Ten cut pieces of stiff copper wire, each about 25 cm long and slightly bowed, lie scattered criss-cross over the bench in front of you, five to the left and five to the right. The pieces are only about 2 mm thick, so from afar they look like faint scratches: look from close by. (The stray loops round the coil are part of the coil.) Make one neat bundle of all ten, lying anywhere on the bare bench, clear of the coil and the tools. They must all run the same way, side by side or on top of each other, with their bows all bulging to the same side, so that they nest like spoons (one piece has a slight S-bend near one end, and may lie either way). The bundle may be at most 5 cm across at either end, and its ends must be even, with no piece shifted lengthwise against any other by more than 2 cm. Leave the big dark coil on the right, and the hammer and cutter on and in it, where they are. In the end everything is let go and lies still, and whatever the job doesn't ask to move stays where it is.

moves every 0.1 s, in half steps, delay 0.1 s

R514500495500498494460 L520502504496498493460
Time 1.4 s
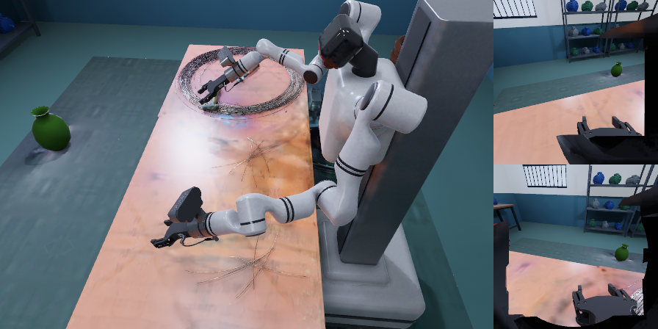C545 R454699544419558489482495598062e566658526 L441701381424559528536503593062e554659378

R529500490502498490460 L539504508495494486460
R549502486505496482462 L557512513493494480461
R565506479506494476481 L570516515491494478480e531510499
R569506478507492475492e524496527 L574514517491494478491e532508490
R546506491505496485500e521494529 L548510500492494485500
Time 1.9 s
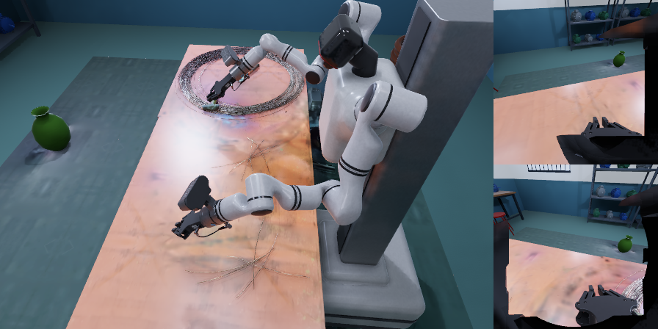C545 R464699540428569487478496597013e568658527 L454702385432570522532502595013e558661379

R547504495505496485500 L547508498494494484500
R562502488504496478500 L563510510495494480500e513500488
R568502482507494475500 L571512517494494478500e514498482
R543502491505496485500 L547508498492494485500
R543502488505496485500 L545506500494494484500
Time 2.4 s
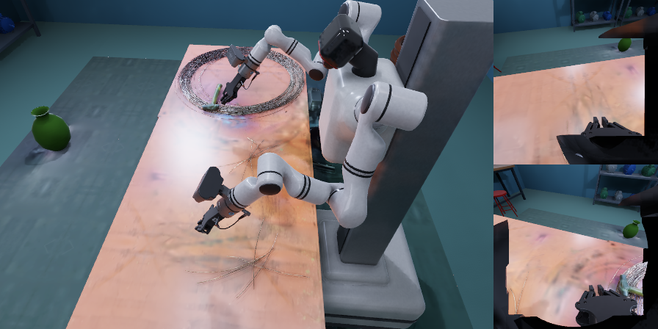C545 R479700536443581487473496596013e571656533 L469705388444582514526502596012e561661377

R560502483505496479500e503490524 L562506509495492480500e500494482
R568502480507494475500e501488526 L570508518494494478500e498494477
R544500492505496485500 L544506501494496487500
R542498489505494485500 L544504501495494486500
R558500483505494479500 L560506510497492481500e489492485
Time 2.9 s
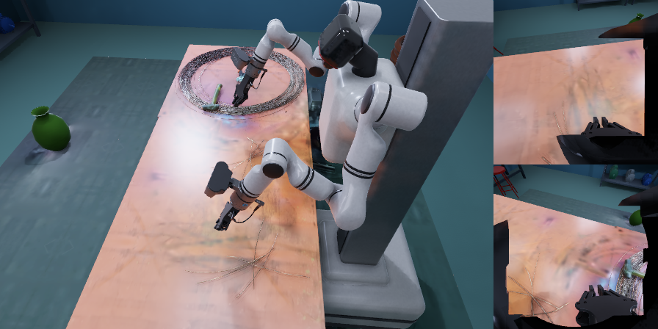C545 R492700532457589489469497595013e571655536 L482706390457590508521502598012e561660375

R566500478508494476500 L571508519496494477500e487490479
R543500488505496485500 L544504504495498486500
R542500487505496485500 L542502505498496486500
R558500483507496481500 L562506512498492480500
R566500478507494478500e489484521 L571508519498494477500e484492491
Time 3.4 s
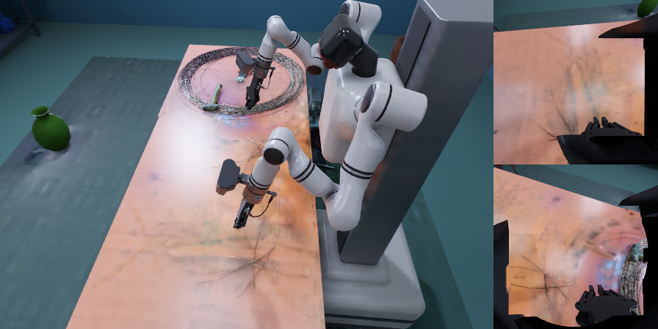C545 R506701528473596492465498594013e568653537 L497708393472596503515501599012e558659373

R542500487505496485500e496480528 L545504514498496486500e486486475
R540498494506494486500 L540502502496496487500
R546498488507496483500 L546504507499494484500
R546498485505496485500 L549506513501496483500
R535498485503496489500e492482521 L539504513499498487500e488490484
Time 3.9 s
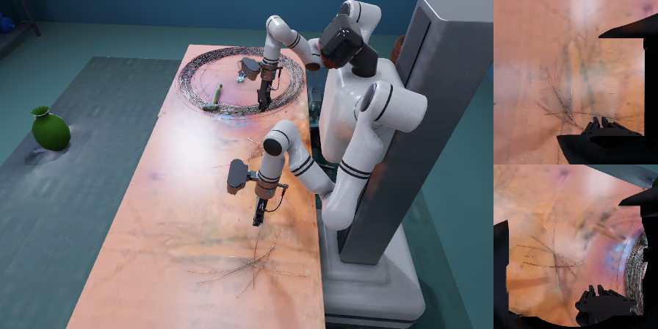C545 R519701524489599497462499592013e566651540 L511710396487599501510501600012e556658372

R529500487503496489500e494476529 L532502512499498490500e486486475
R516498499503496495500 L518500500
R510498499502498496500 L514500501500498494500
R513500496 L515502502499496493500e488488484
R512500495502500496500e496478525 L515502505499498493500e486484478
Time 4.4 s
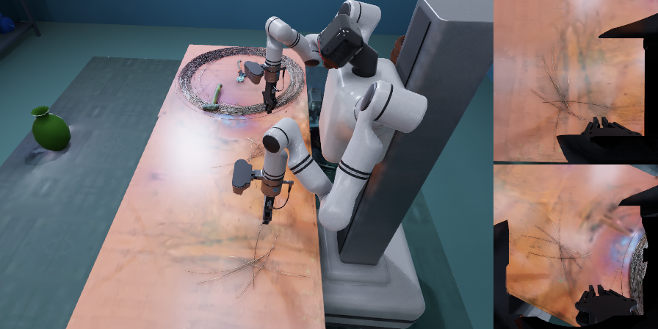C545 R525701522496600499460500591013e564648543 L517710398495600500507500600012e554656370

R512500495502500496500e496472531 L513500499500500494500
R508498503503498497500 L513500499
R510500499502498496500 L514502501500498494500
R506500497e495478521 L510502502e484480476
Re497478521 L504500504e484480474
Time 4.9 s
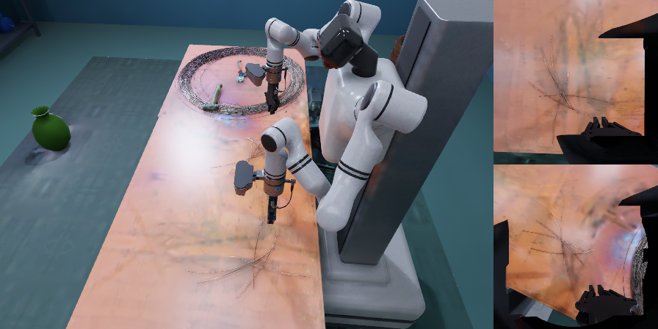C545 R528701520500600500459500591013e563645547 L521711399500600500506500600012e553655367

R497498505 L497498494
hold
hold
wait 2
L489502491
L477504483500498500500
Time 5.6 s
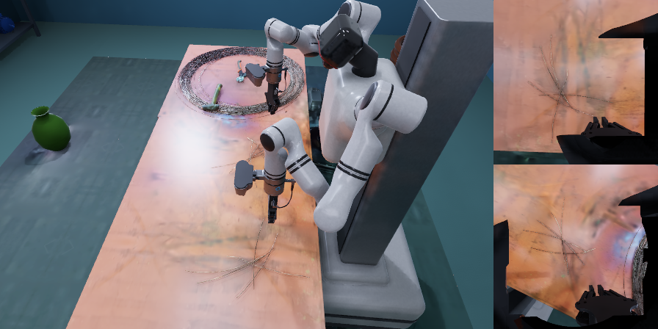C545 R528701521500600500459500591013e563642549 L521711398500600501506499600012e551652364

L459508467499494501500
L447512459e479464462
L443512454500494500500e477460462
L440512451499492501500
L440514454499492501500
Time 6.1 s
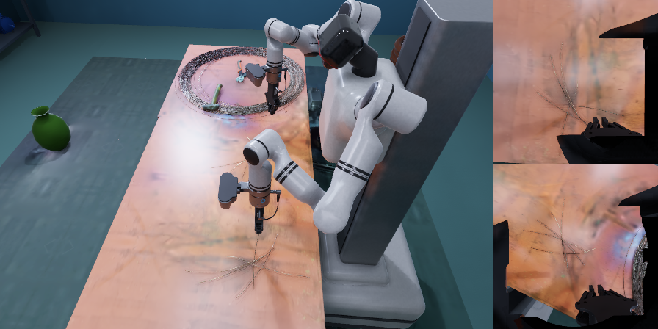C545 R528701521500600500459500591013e563642549 L510714390500600501502499600012e547646358

L443516457500492500500
L464508475
L464510475499496501500
L454518466500494500500
L443520457499492501500
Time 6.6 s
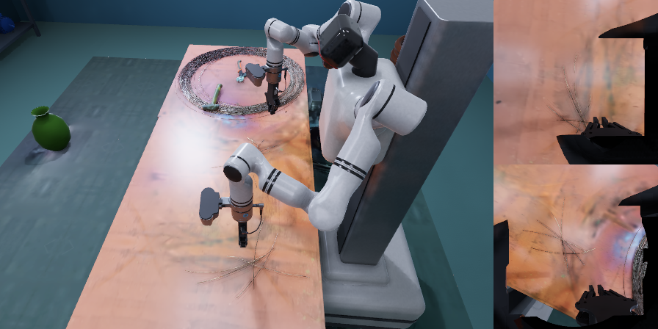C545 R528701521500600500459500591013e563642549 L498718381501600500497500600012e543643357

L463512474
L466510477501496501500
L463516474
L462514472499496501500
L470510481
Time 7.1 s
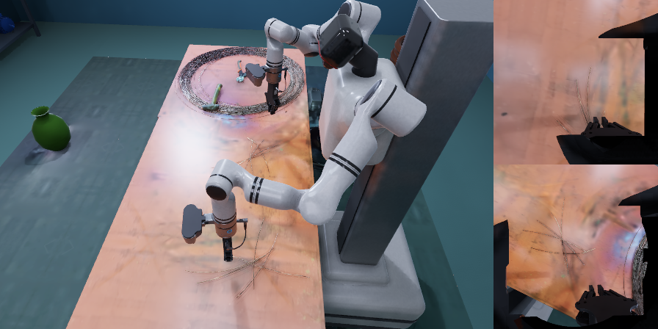C545 R528701521500600500459500591013e563642549 L489722373501600500493500600012e538640358

L475508485
L480508486500498500500
L486504494
L489502497
L488504495
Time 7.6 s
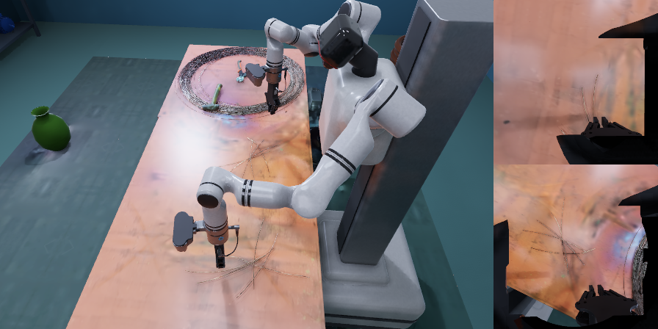C545 R528701521500600500459500591013e563642549 L484724369501600500492500600012e535638360

L488504492
L486504494501498501500
L488504492
L492502494
L494500500
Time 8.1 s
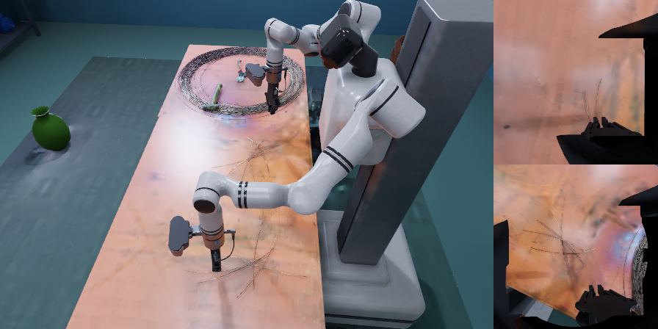C545 R528701521500600500459500591013e563642549 L481726367500600500491500600012e533637362

hold
hold
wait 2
L499506501
L500512500
L501514501
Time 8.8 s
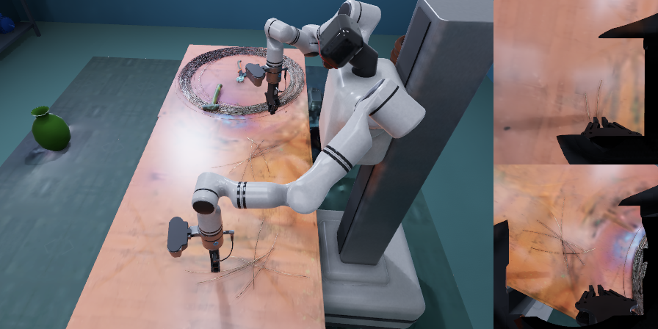C545 R528701521500600500459500591013e563642549 L480726367500600500491500600012e532636362

L501516501
L500516500
L499512501
L500510500
L500510500
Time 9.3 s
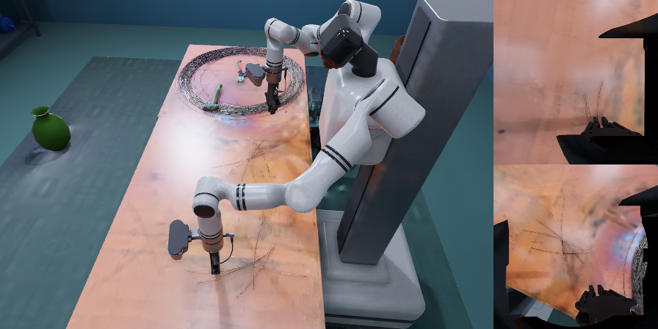C545 R528701521500600500459500591013e563642549 L480729367500600501490499600012e532637363

L501510499
L500508500
L500508500
L500508500
L501508499
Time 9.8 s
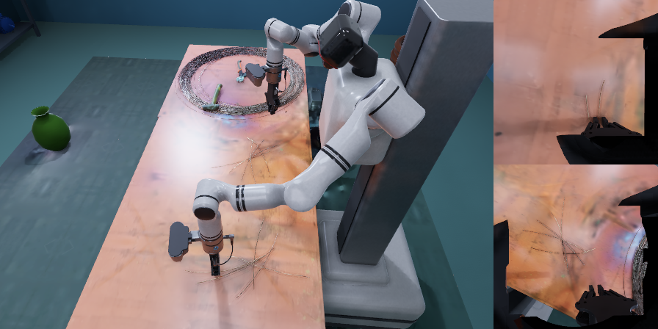C545 R528701521500600500459500591013e563642549 L480731367500600501490499600012e531637364

L501506499
L501506499
L501508499
L500508500
L501508501
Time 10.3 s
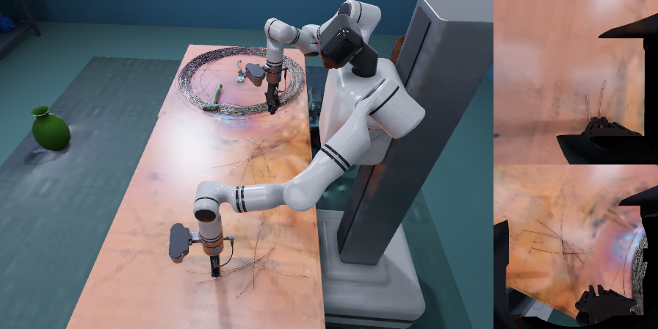C545 R528701521500600500459500591013e563642549 L480733367500600501491499600012e531638365

L500500500
L500500500
hold
hold
hold
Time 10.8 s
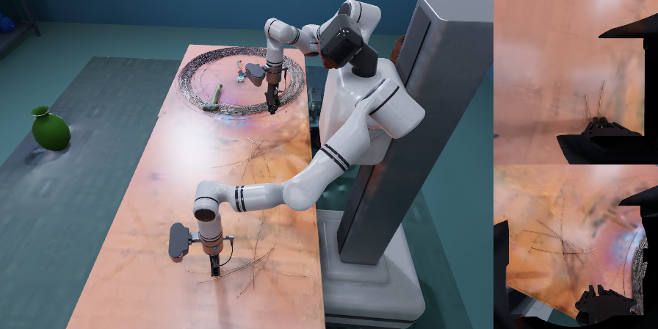C545 R528701521500600500459500591013e563642549 L480733367500600501491499600011e531638365

L501504499
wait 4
L501504499500500500496
L503506500
L503506497499500499491
L504504496499500499495
L503502497
L503502497
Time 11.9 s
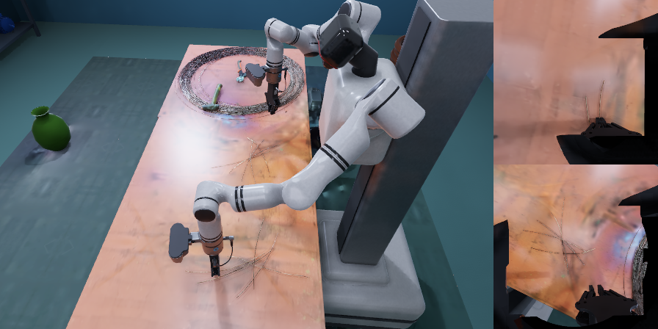C545 R528701521500600500459500591013e563642549 L480734368500600501491499600002e531638366

L503502497
L503498497
L503494497
L503490497
L500486497
L500490497
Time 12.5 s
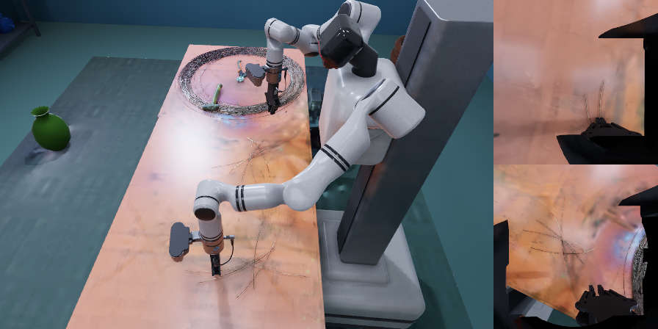C545 R528701521500600500459500591013e563642549 L481732368500600500491500600002e531638365

L499496499
hold
hold
L507480526500504500499
L514462555500508500499
L521468565500516500499
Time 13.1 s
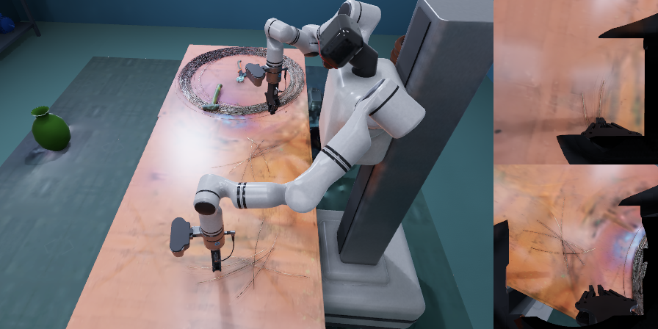C545 R528701521500600500459500591013e563642549 L481729371500600500492500600002e532638364

L525482564500518500499
L525486566501518499499
L515492543501512499499
L513496545500516500499
L518496559500522500499
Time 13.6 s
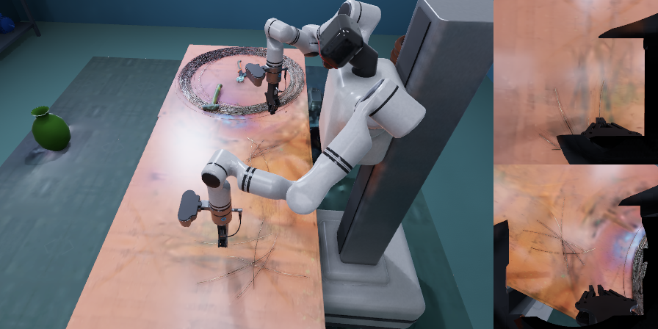C545 R528701521500600500459500591013e563642549 L486724385500600500506500600002e534641366

L523496576501526499499
L512498546500516500499
L512500546500516500499
L517500558500520500499
L521498578503526500499
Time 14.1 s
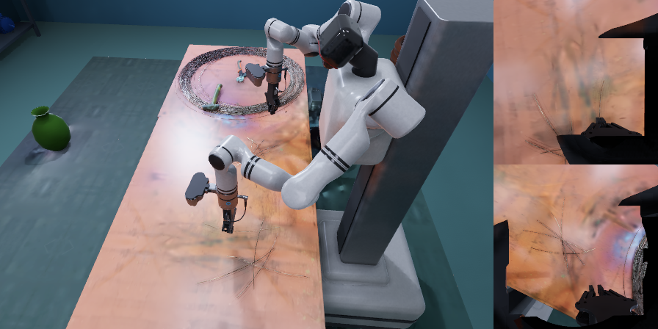C545 R528701521500600500459500591013e563642549 L490724399500600500524500597002e533643370

L512498546500516500499
L512500546500516500499
L517502558500522500499
L523502576500526500499
L513500547500516500499
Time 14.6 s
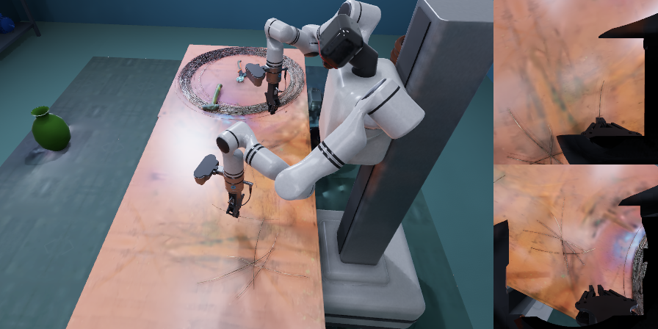C545 R528701521500600500459500591013e563642549 L494724414500600500541500591002e531644377

L513502547501514501499
L514504552500516500499
L517502560501516499499
L512502549500512500499
L508502530500508500499
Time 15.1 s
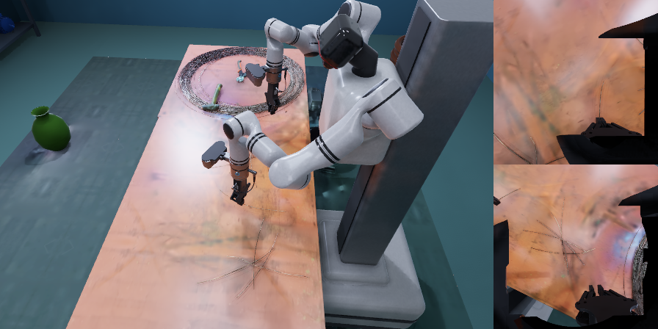C545 R528701521500600500459500591013e563642549 L498725426500600500553500585002e530645385

L506502524
L506502522500504500499
L507502523
L506500519
L505500517500502500499e489488502
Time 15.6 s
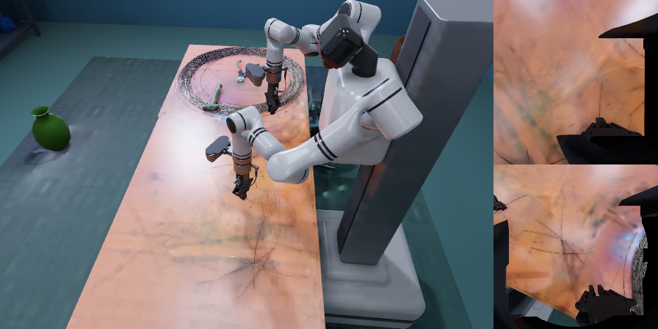C545 R528701521500600500459500591013e563642549 L500725432500600500556500583002e529645389

L503502516e487486501
L499498514501504501499
L501500513
L504500510
L503500506
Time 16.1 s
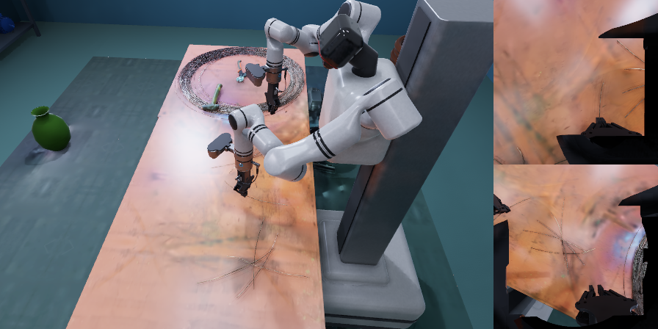C545 R528701521500600500459500591013e563642549 L501726435500600500558500582002e528643390

hold
hold
R490506480500516500500
R479514462500534500500
R473522443500530500500
R469524439500526500500e458498474
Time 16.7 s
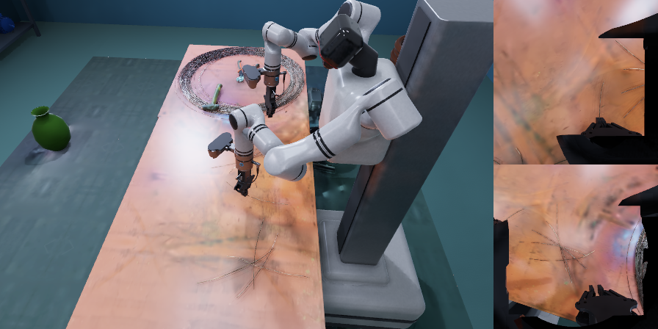C545 R525703516500600500474500597013e560644545 L501726435500600500558500581002e528644391

R467524433499524501500e457490476
R476512465500512503500
R479516462500512500500
R474524450500520500500
R467528433499522501500e465502458
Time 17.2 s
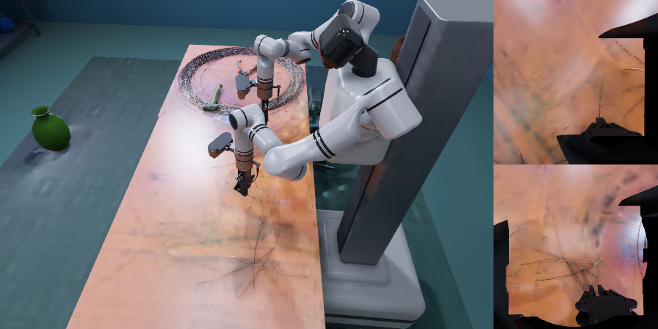C545 R518708505500600501494499600013e552644538 L501726435500600500558500581002e528644391

R480516456499514501500e474494480
R477516459499512501500
R474528450500520500500
R469532436499522501500
R481520455497514500500
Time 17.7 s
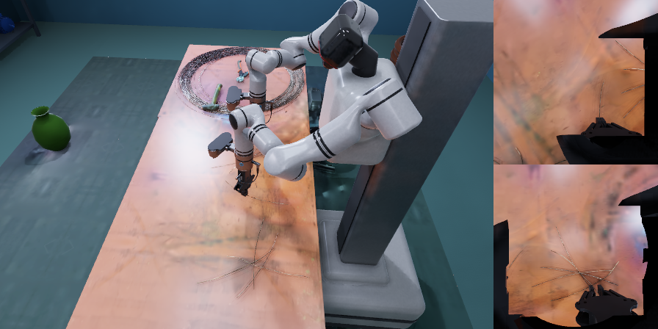C545 R512715492500600501512499599013e546645529 L501726435500600500558500581002e528644391

R481522458499512499500
R478526455500518500500
R477524448499516501500
R482520459500512500500e480488475
R485516468500510500500e480484483
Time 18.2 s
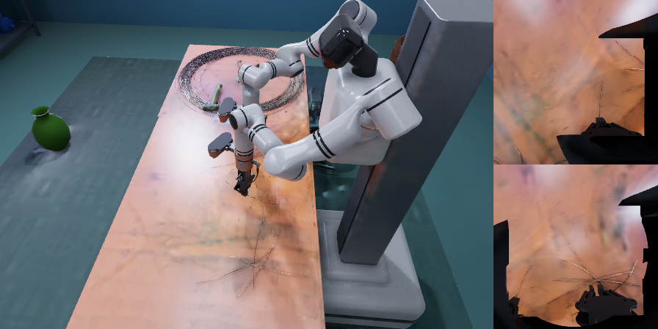C545 R506721482500600500527499596013e542646519 L501726435500600500558500581002e528644391

R487510477499510501500
R490510482499512501500
R494510481500512500500
R494508484500510500500
R495506483500508500500e486488496
